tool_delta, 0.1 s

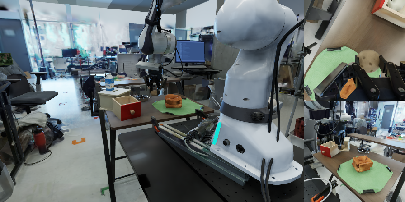R 15 229 897, -3 100 4, -85 -4 53, 45. Camera 350, 0 30 95, 100 0 0

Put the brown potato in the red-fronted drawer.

R532520489499498491460
